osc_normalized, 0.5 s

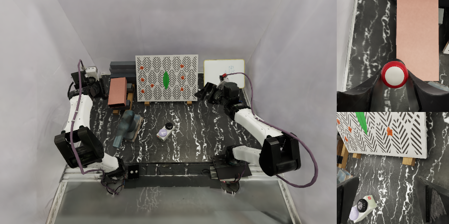R 348 -200 178, 84 38 -38, 10 -81 -58, 90. L 421 380 209, 78 2 -63, 3 -100 0, 33. Camera -150 46 852, 52 -4 -86, -11 -99 -2

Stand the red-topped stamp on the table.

[0.000, 0.000, 0.000, 0.000, 0.000, 0.000, -1.00, -0.327, 0.113, -0.022, -0.007, -0.007, 0.012, 1.00]
